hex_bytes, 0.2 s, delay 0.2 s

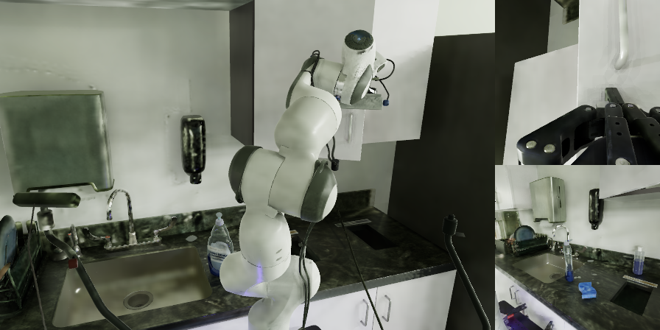R 364 153 1223, 25 56 79, -95 0 30, 0. Camera 818, 0 29 96, 100 0 0

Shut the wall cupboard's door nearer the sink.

74483890E7E68057F3FF6
